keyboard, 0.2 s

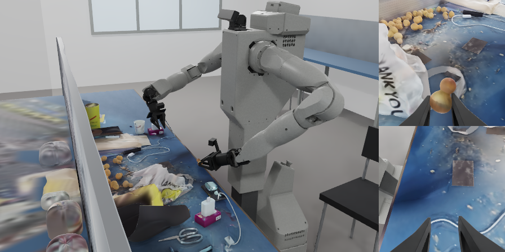R -154 716 1945, 38 71 -59, -87 7 -48, 30. L 57 760 1574, -85 35 40, 45 5 89, 23. Camera 879, 0 34 94, 100 0 0

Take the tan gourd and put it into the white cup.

R> d10 r1 s19 k2 q1 l1 x1 L> a10 r1 w21 i1 e1 x3
